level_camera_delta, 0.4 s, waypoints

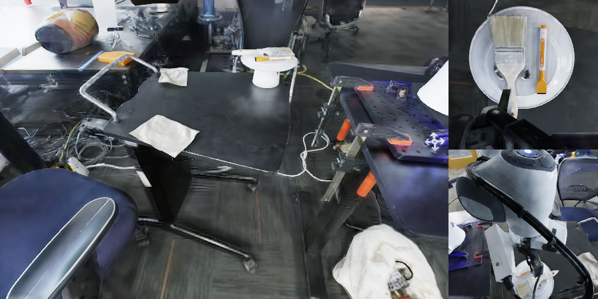R 161 139 708, 0 100 0, 5 0 -100, 88. Camera 377, 0 70 72, 100 1 0

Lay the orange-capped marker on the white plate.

done
